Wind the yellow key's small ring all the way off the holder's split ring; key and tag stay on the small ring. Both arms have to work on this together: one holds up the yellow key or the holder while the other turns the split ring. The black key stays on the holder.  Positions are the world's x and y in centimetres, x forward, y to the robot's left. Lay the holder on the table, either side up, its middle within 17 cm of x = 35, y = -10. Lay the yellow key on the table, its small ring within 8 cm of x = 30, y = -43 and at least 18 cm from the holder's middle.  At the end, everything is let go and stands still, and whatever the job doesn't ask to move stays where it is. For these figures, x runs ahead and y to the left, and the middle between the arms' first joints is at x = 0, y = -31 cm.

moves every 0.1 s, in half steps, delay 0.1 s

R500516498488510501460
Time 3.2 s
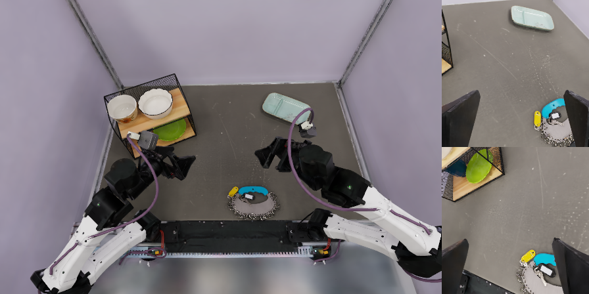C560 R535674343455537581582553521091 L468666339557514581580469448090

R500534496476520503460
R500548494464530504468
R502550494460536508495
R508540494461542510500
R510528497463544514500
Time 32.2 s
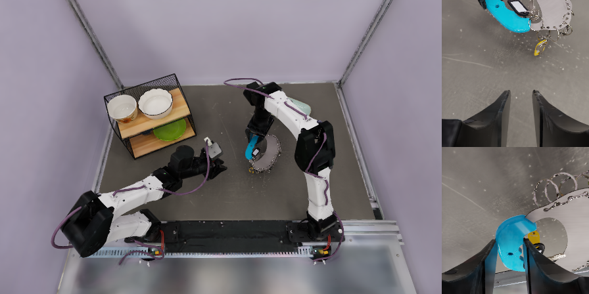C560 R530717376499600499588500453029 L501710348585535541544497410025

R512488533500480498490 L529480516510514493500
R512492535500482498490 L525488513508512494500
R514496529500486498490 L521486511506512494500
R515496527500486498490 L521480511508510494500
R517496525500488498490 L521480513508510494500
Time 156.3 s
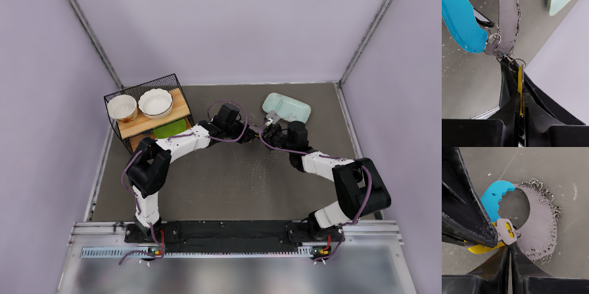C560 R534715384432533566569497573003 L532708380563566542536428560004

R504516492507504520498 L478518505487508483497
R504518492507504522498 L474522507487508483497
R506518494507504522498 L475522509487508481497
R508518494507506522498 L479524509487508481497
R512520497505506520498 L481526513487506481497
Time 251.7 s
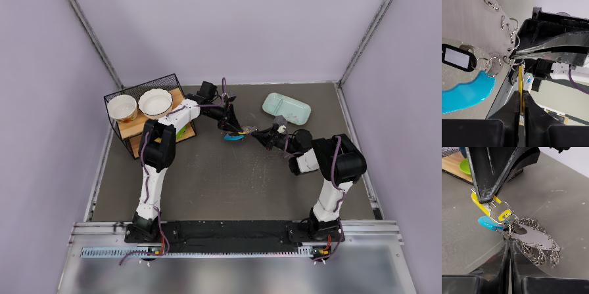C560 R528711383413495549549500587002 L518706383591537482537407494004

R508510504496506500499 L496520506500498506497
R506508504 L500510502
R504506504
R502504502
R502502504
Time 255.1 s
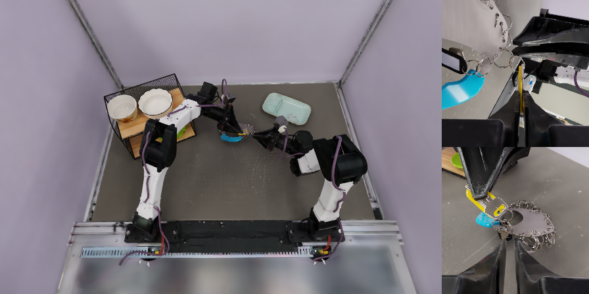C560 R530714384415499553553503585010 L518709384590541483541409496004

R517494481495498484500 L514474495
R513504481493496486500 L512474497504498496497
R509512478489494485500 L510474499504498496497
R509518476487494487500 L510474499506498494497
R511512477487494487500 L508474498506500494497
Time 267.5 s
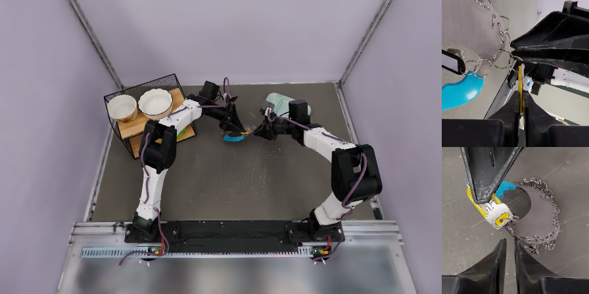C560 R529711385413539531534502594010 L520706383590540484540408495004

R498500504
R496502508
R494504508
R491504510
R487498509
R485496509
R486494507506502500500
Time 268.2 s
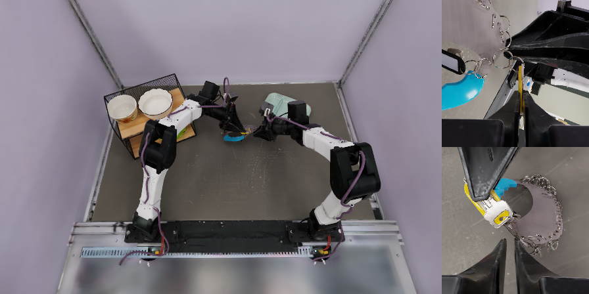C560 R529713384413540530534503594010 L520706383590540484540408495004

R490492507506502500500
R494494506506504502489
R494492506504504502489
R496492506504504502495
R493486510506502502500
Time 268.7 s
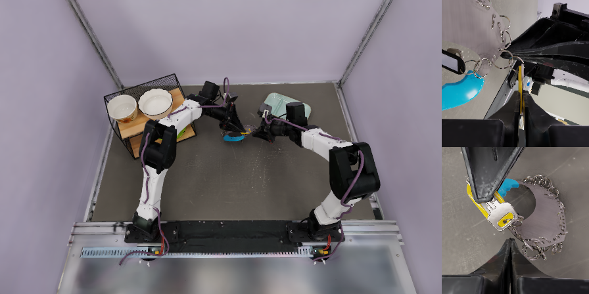C560 R528714384413540529533503594000 L520706383590540484540408495004

R495486510506502502500
R495486510506502502500
R496488508
R496490506
R498492504
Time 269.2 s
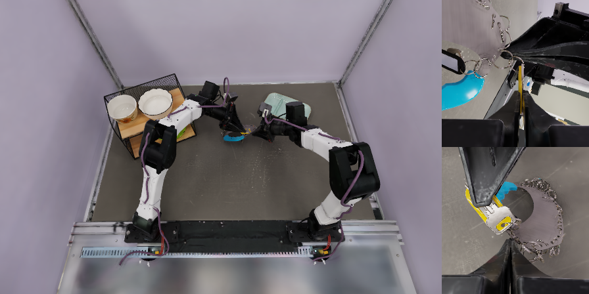C560 R527713385413539531534502594000 L520706383590540484540408495004

R500494502
R502494502
R502494502
R502496502
R502496502
R500496500
R500496500
R500496502
R500496500
R500496500
R500496500
R500496500
R500496500
R500496500
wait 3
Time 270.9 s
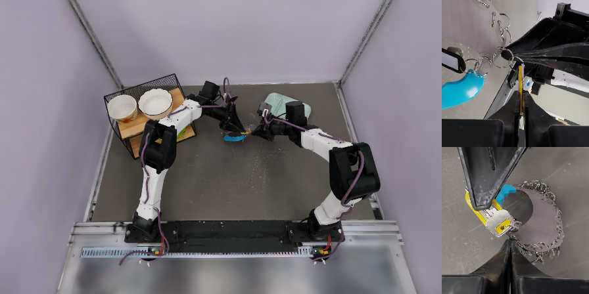C560 R527712385413539531534501594000 L520706383590540484540408495004

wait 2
R508496498
R514492497
R522488493500502498514
R525486487498502498514
R525488485494504498513 L496498498
R521492485492504496500 L492494498
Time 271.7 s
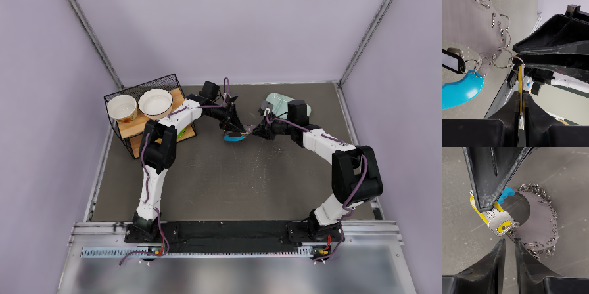C560 R528708385413538533535499594013 L520706383590540484540408495004

R507492482490504495500 L480486497
R495488484490506495500 L470478494
R479482489492508496500 L460468490
R464476492492508496500 L446458493
R452474497492508498500 L438446497
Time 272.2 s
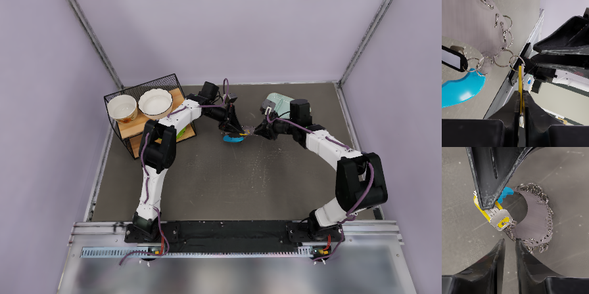C560 R528705383415539535538498593013 L519707382589541482541409496004

R454474505492508498500 L440434499504500494497
R465478510492510498500 L452430495506502492497
R473484513492510498500 L458430494506502492497
R477492513490510497500 L456436500504500492497
R479498511490508497500 L454438503504498492497
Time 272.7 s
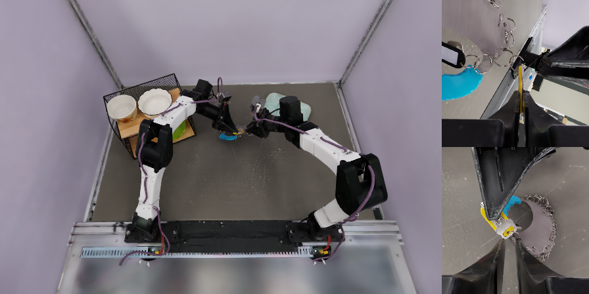C560 R520699383416540537540497592013 L513704382588543481543410495004

R479502511490506497500 L454442507502498492497
R481508511490504497500 L454446507502496492497
R481514513490504497500 L458448508500496494497
R481518513490504497500 L460456506498496494497
R483520511490504497500 L464458504498496494497
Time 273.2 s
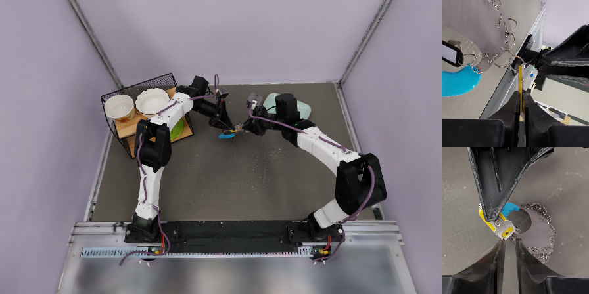C560 R517697384417540539542497591013 L509701383589542481542409493004

R485520511490502497500 L470466504498496494497
R489516511492502498500 L474470501498496494497
R491514512492502498500 L474472501496496494497
R494516508492502498500 L474470501496496494497
R494516508492500498500 L474472501496496494497
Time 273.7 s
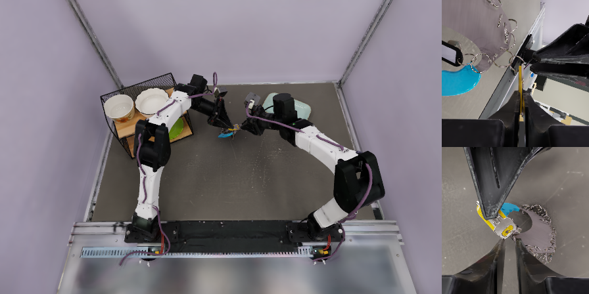C560 R516697384418540539542498591013 L508699383589542482541409492004

R494516508492500498500 L476472501496496494497
R494516506492500498500 L480476501
R496512500 L490486497
R498506498 L506498492
L517506487
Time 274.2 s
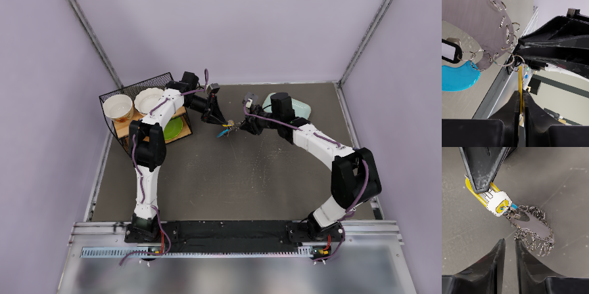C560 R515699385418543538542501591013 L503695385591540485539408495004

L519508487
L515508489
L512508493
L510506495
L506504498
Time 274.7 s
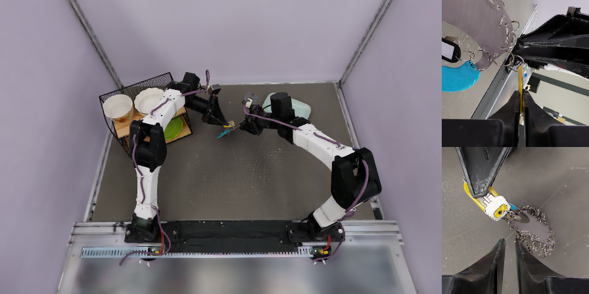C560 R515699385418543538542501591013 L504695384590539484539408495004

L502504502
L500504504
L500504504
L500504504
L500504504
L500504504
L500504504
L498504502
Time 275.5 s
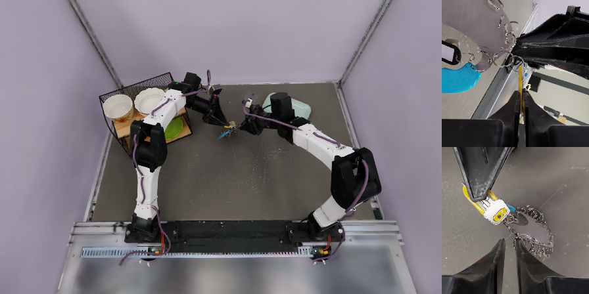C560 R515699385418543538542501591013 L504695384590539483539408495004

L498504502
L498504502
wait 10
R504496494502498502500 L502504498
R511494487502496504500 L502506496
R515492479502496504500 L503508488
R518492467502496504500 L503508484
R520496457502496504500 L505514474
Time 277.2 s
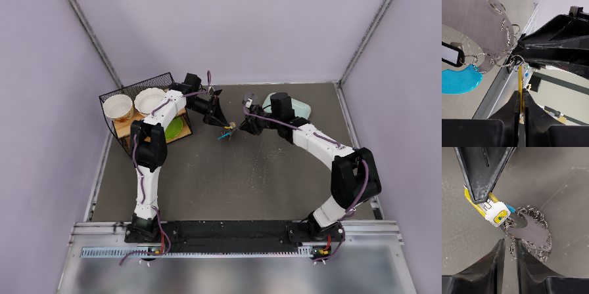C560 R515700385418543537542501591013 L505697383590539483539408495004

R525498451504496504500 L508514470
R523504451504496504500 L510512468
R523514453504496504500 L510502472508498498497
R518520455 L509496476510498497497
R516522459504498504500 L511488479514498497497
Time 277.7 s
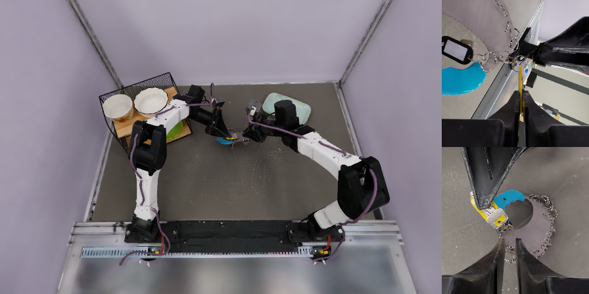C560 R518703377418543537542502591013 L506706375589540480541409501004

R512512471504498504500 L511478487516498497497
R507510474506498504500 L513480489516498497497
R505508478506498504500 L510480493516498497497
R505512476504498504500 L508484492514498499497
R503512480 L506482494514498499497
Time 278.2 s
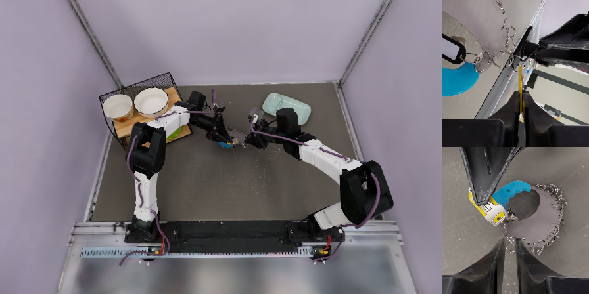C560 R520706374418543537542502591013 L507708372590539480540408500004

R501510484504498504500 L506480498514498499497
R499508486 L504478500514496499497
R499508488 L504474502512496499497
R495508490 L504472502512498499497
R495512490 L504470504512498501497
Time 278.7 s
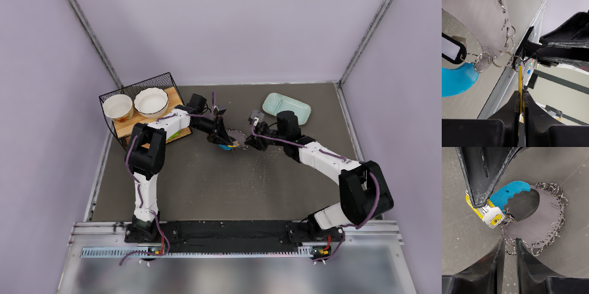C560 R520708373417541538542500591013 L508710371590539481540408500004

R493516488 L504470504512498501497
R497518488 L504470504512498501497
R499522486 L502472504512498501497
R503522486 L502480504508498500497
R503524486 L502492504
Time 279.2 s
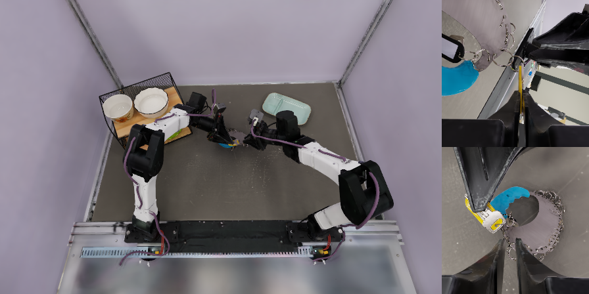C560 R518706374416539538541499591013 L508707371590540483540408496004

R503524486 L502502504
R503524486 L502504504
R503520488 L500504504
R500510494 L500504504
L500504502
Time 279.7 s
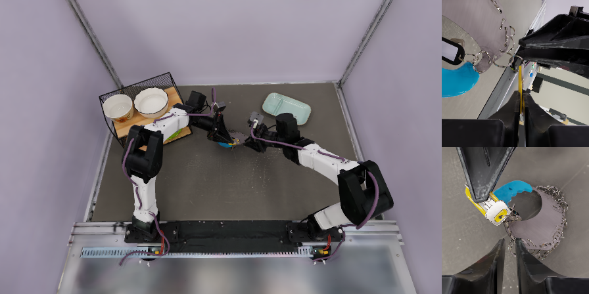C560 R519709372417541537541501591013 L508706371590540484540408495004

L500504504
L500504502
L500504502
L500506502
L500506500
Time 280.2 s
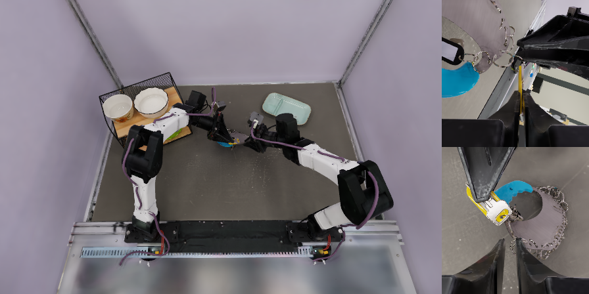C560 R519709372417541537541501591013 L508706371590540484540408495004

L500506500
L500506500
L500506500
L500506500
L500506500
L500506500
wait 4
R506498498500504498500 L504500502
R512496499498508496500 L506500504
R524494501498508496500 L516500509
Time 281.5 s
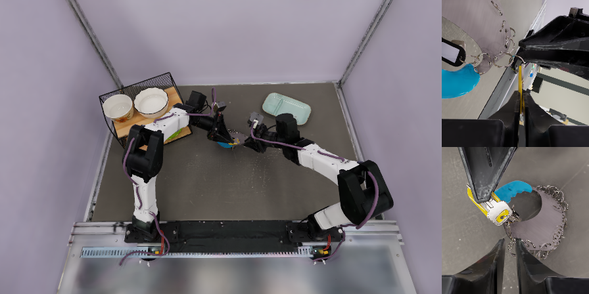C560 R519710372417541538542501591013 L508707371590540484540408495004

R534488504 L523498513
R546484509 L533496518
R553478515 L539496522
R555476523 L540496530
R547474525506494502500 L540498536
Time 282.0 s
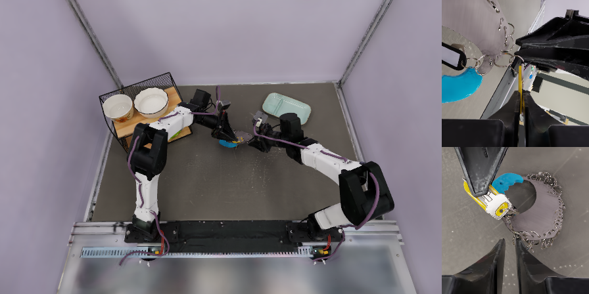C560 R525711374420544541546503589013 L513707374590540483539408495004

R538470532508492502500 L538498540
R532468540508490502500 L536498540
R528472544506490502500 L534498540
R526478541504492502500 L528500536
R516480529504492502500 L519502521496498504497
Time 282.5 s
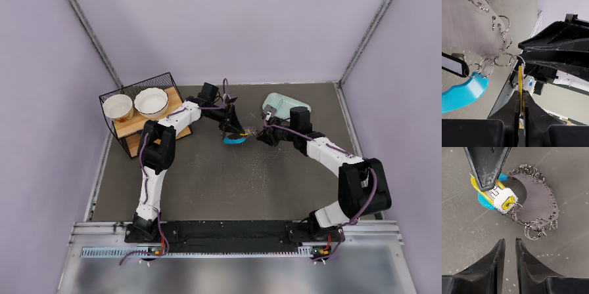C560 R533710380420544541547502588013 L521706383591539484538408492004

R511480527504492504500 L513504515494498506497
R507480526504492504500 L509502513492498506497
R506478528504492504500 L511500517494498504497
R506478528506494502500 L509502513494498504497
R505478524506494502500 L506502508492498506497
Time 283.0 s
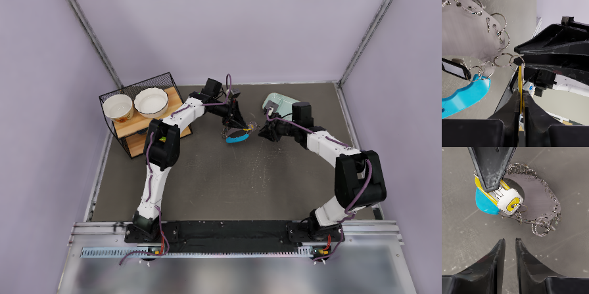C560 R534711385420544540546503589013 L523706388591539485538408492004

R503480524506494502500 L506500508492500506497
R503480520504496504500 L504500504494500504497
R501480516504496504500 L500502498494500504497
R499478512504496504500 L496504492494500504497
R497476514506496504500 L498502492494500504497
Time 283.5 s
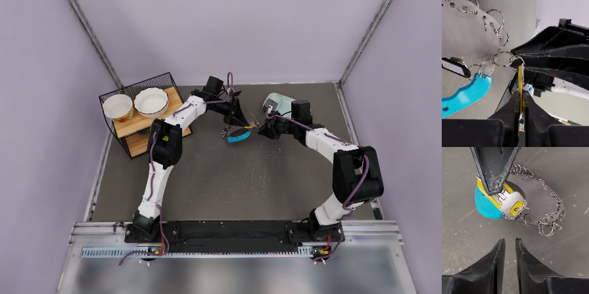C560 R534712387420545540545502589013 L525706390591539484538408492004

R495476514506496504500 L498502492494500504497
R495476514506496504500 L498502492496500504497
R495472514508496504500 L498502494
R495470514508496504500 L500502496
R495470516508496504500
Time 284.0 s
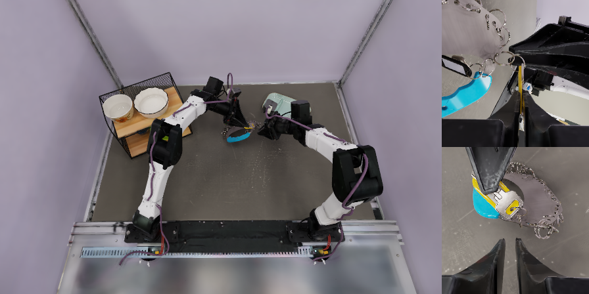C560 R534713387420545539545503589013 L524707389590539483539408495004

R497470516508496504500
R495474512506496504500
R498486504
R502496498
hold
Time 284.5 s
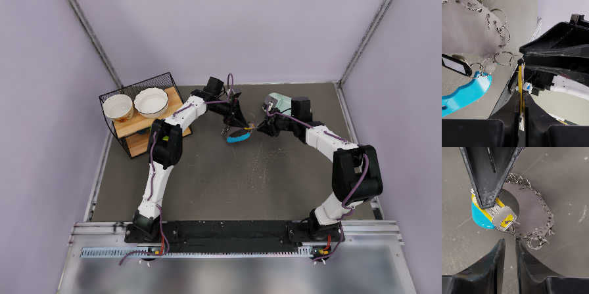C560 R533709389418542539544501590013 L524707389590540483540408495004

R504502500
R504502500
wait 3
R502508504500498500500
R504512508502496502500
R499516510504494506500
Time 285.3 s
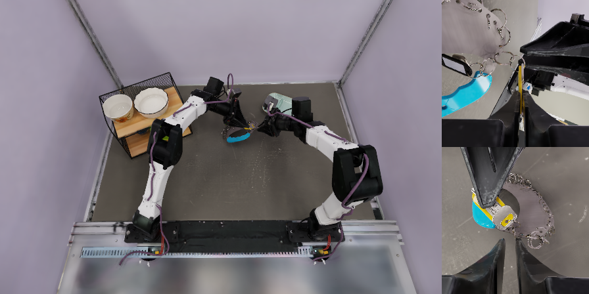C560 R534709389418542539543502590013 L524707389590540483540408495004

R495516510506494508500
R494506508508494508500
R490504505509494511500
R490506501507494512500
R488512499507492512496
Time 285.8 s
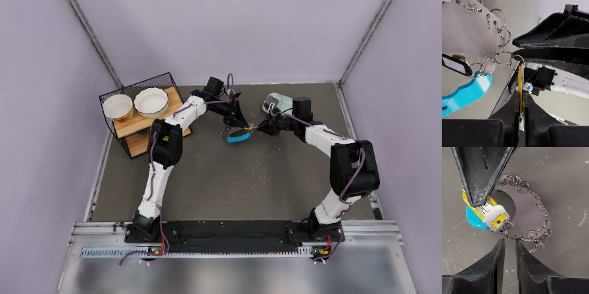C560 R533711392415538537541501591013 L524707389590540483540408495004

R488518495503492510500
R490516491500494508500
R493512490498496506500
R497510488
R499512488
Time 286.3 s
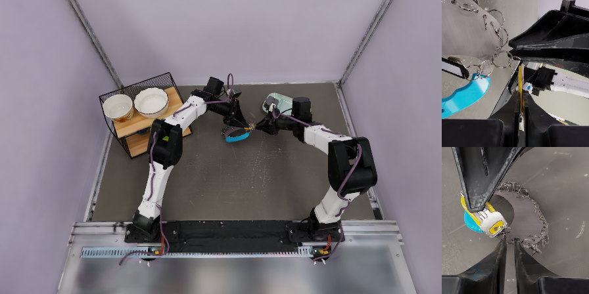C560 R532711393412533535537499593010 L524707389590540483540408495004

R499514490
R499514490
R499514490
R500510492
R500504496
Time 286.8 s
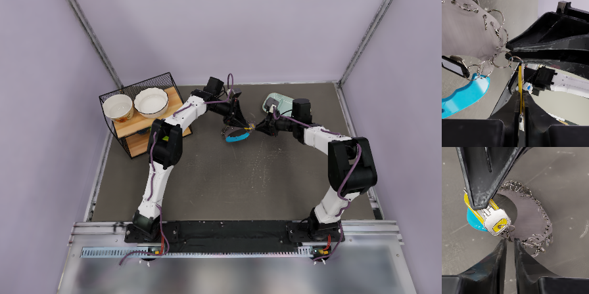C560 R532713392412533535537500593010 L524707389590540483540408495004

hold
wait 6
R498502502
R496502502
R494502504
R492502504
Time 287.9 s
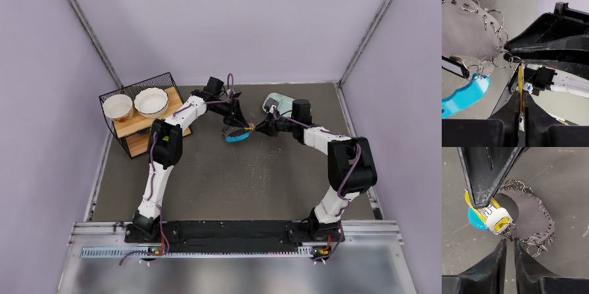C560 R532713392412532534537501593010 L524707389590540483540408495004

R492500504
R492498504
R492496502502502500490
R492496502502500500490
R496498502
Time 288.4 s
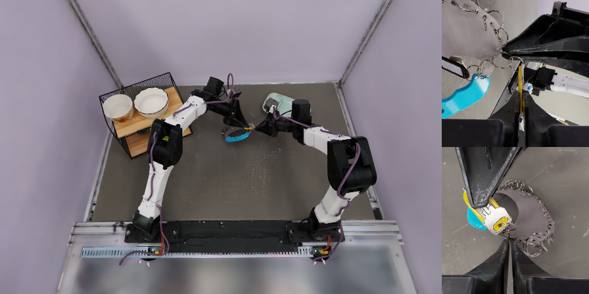C560 R532713392412532535537502593003 L524707389590540483540408495004

R496498502
R496498502
R498498502
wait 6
R500498500500500500514
R500498500500500500507
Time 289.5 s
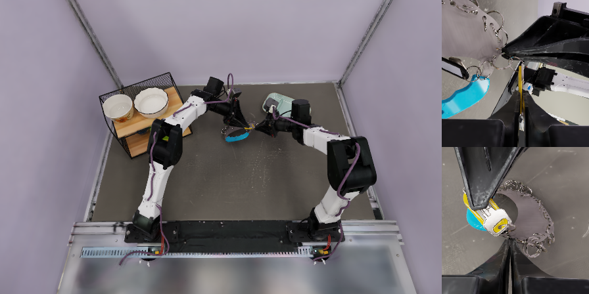C560 R531713392412532535537501593003 L524707389590540484540408494004

R500498500500500500506
hold
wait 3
R500498500502496500500
R500496500502490502500
R498496500502484504500
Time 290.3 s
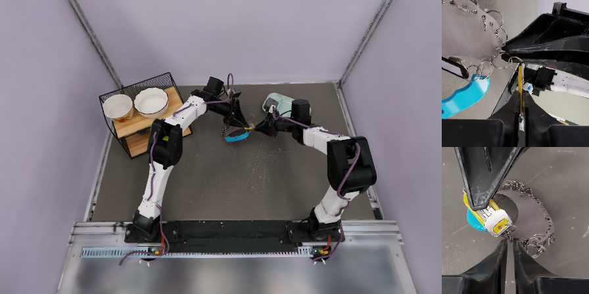C560 R531713392412532535537501593008 L524707389590540484540408494004

R496494500502478506500
R494496498502476508500
R494498496501476510500
R500500494500482508500
R500498496500488506500
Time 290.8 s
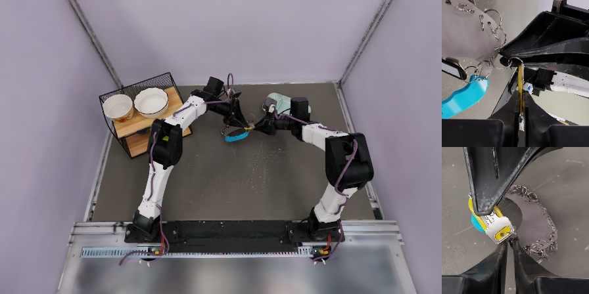C560 R530713392408529527528500596008 L524707389590540484540408494004

R502498494498492504491
R502498494498494504491
R502498494498494504500
R502498496498494504500
hold
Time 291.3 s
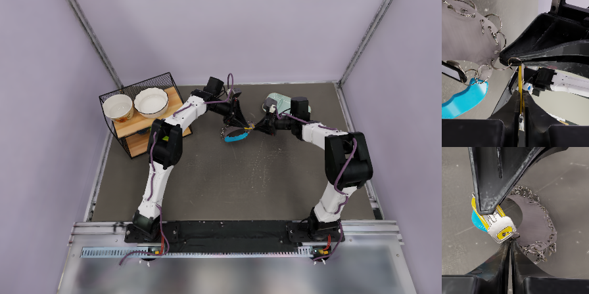C560 R529713392407528525526500597003 L524707389590540484540408494004

hold
hold
hold
hold
hold
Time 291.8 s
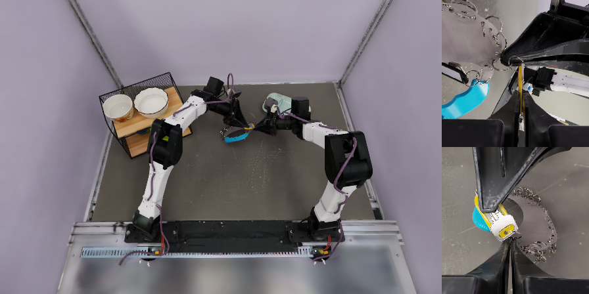C560 R530713391406527522524502597003 L524707389590540484540408494004

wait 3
R500500502502506504498 L496500500498496496497
R500500502504510508498 L494500500499492490497
R502500502505514510498 L492500500497490486497
R502502498505518512498 L494488504501488482497
R502494504507520514498 L495480512505486478497
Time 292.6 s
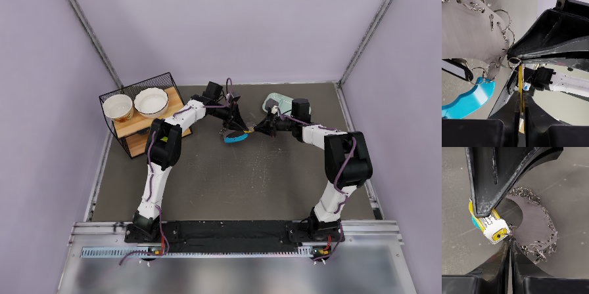C560 R529714391406524524526503597003 L524710387591538484538408499004

R504490506509522515498 L493476516507486478497
R503486510511524515498 L491476520507484476497
R503484512513526515498 L491474522509484476497
R505486512513526515498 L489478521509484476497
R503486512513526517498 L489478521509484476497
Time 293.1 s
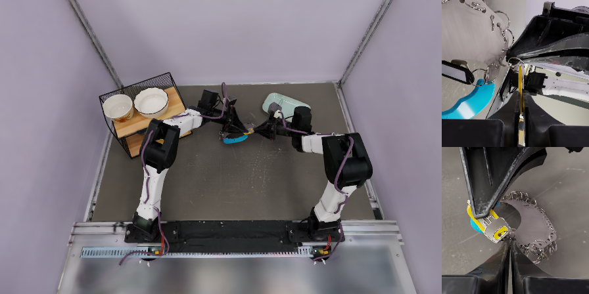C560 R530714390407516532533504594003 L523711386595529490529405503004

R503488512513526517498 L489478519507484478497
R501488510511528517498 L489480519507484478497
R501486510511524513498 L491476520507486482497
R501484510510518509498 L493474518509490486497
R502484508508514506498 L493474518509492490497
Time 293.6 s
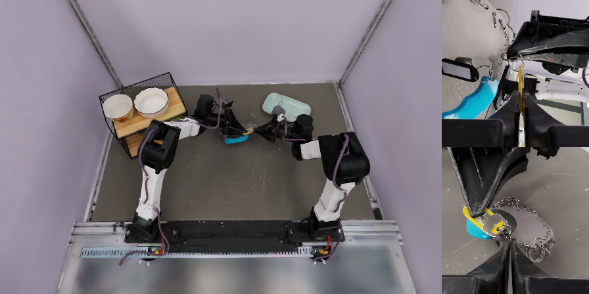C560 R531714391410507542542502591003 L523711387598519497519402505004

R500490504506512504498 L491480514508494494497
R500496502504510502498 L489484511506494496497
R500498502502510502498 L489488511504494498497
R498498500502508502498 L491490510504494498497
R498496502502506502498 L494492508
